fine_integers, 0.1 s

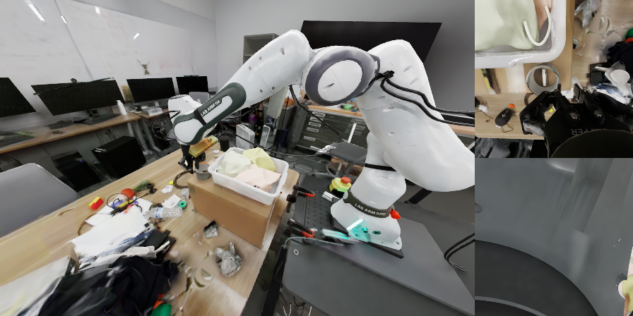R 706 165 346, 0 0 -100, 1 100 0, 32. Camera 272 515 789, 39 -72 -58, -87 -49 2
70583,16514,34576,96,31414,34,3153

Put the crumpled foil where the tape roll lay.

69109,20510,35235,94,31391,-96,5587
